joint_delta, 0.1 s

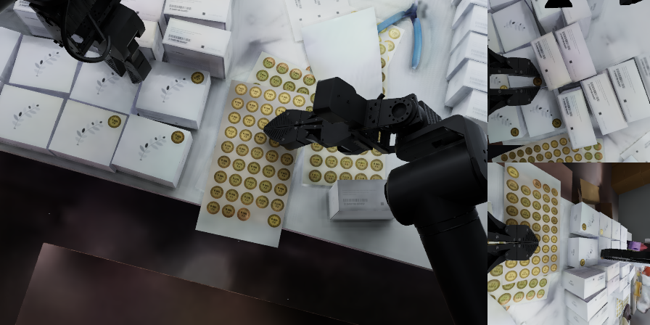R joints -44 -22 44 -77 -2 25 72, 513 33 24, -6 71 -70, 100 8 0, 0. L joints 70 148 52 -57 131 72 12, 533 282 68, 0 0 -100, -24 -97 0, 20. Camera 232 6 895, 24 7 -97, 27 -96 0

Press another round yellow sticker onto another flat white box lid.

R500499501501501503501500 L491508467493506482483495
